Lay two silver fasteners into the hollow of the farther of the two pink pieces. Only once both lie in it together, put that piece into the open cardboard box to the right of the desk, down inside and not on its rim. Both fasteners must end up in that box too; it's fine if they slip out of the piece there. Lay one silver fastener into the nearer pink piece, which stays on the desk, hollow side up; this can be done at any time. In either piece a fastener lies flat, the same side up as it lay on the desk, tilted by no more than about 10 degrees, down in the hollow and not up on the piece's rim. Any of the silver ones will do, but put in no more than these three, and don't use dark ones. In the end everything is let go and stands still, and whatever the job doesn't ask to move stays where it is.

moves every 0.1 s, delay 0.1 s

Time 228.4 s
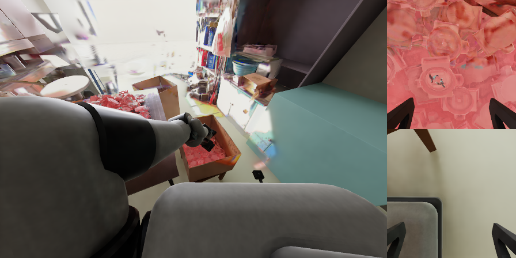C546 R586673294500593537600501499089e579594202 L526665368520596517570498429077e494555308

L501450504501501502500
R501499498 L499470496500500501500
R501495501 L502472497
R500497502 L503480497
L503476495
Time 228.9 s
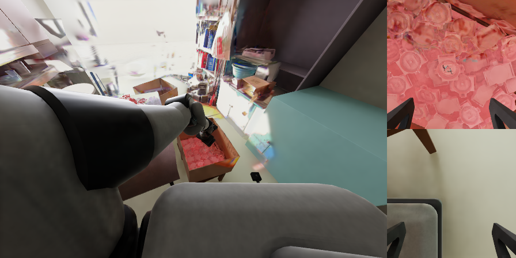C546 R587681296499593537600501500089e580597206 L526658371519596519570501429077e494545312

R499504499 L503483495
R499504499 L501489498
R500503500 L501495499
R499506500 L501499499
R499508498
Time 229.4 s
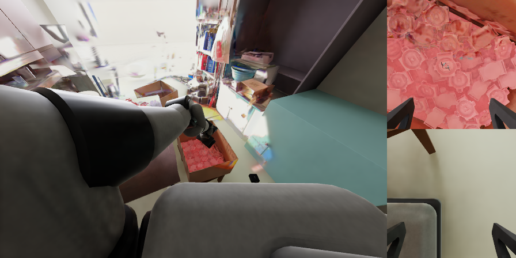C546 R586687292500593537600500500089e580598204 L525661366519596519570500429077e493546308

R499505499
hold
hold
hold
hold
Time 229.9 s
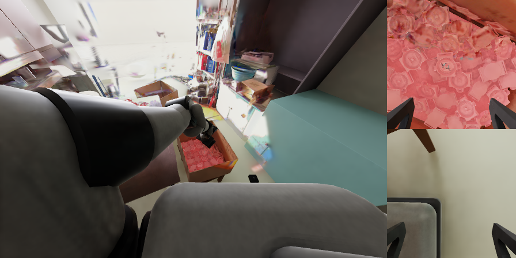C546 R586689292500593537600500500089e580598204 L525661366519596520570501429077e493547308

hold
hold
hold
hold
hold
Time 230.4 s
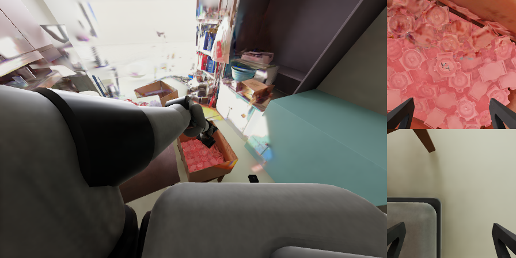C546 R586689292500593537600500500089e580598204 L525661366519596519570501429077e493547308

hold
hold
hold
hold
hold
